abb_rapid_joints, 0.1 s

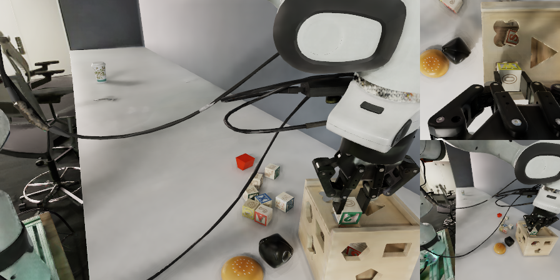R joints -29 17 -17 -101 18 116 74, 481 -412 165, 13 15 -98, 79 -61 1, 30. Camera 110 -574 458, 52 73 -45, 81 -59 -4
MoveAbsJ [-29.1,16.7,-17.3,-100.7,18.2,115.7,74.5], vmax, fine, tool0;
g_MoveTo 29.6;

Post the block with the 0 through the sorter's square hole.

MoveAbsJ [-29.6,17.3,-17.1,-100.5,18.6,115.9,73.5], vmax, fine, tool0;
g_MoveTo 0.0;
